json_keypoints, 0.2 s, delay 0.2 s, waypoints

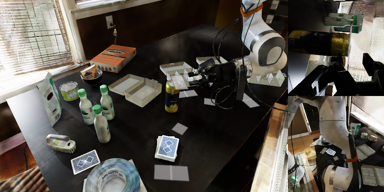R 423 -114 156, 76 61 -19, 13 14 98, 40. Camera 195 495 546, 49 -63 -60, -80 -60 -3
{"arm": {"points": [331.4, -187.4, 178.8, 419.1, -117.8, 126.3, 427.1, -109.4, 184.8]}}

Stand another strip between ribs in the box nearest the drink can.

{"arm": {"points": [333.2, -187.0, 174.9, 420.7, -113.4, 127.7, 427.4, -107.7, 186.9]}}
